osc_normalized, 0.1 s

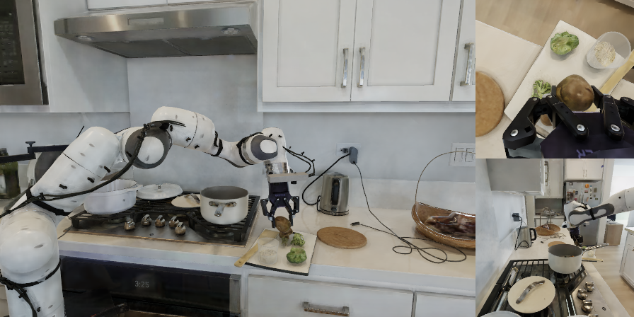R 723 -86 91, -10 -30 -95, -92 38 -3, 59. Camera 53 -810 489, 55 82 -16, 83 -55 0

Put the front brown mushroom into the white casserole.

[0.000, 0.000, 0.000, 0.000, 0.000, 0.000, -0.34]
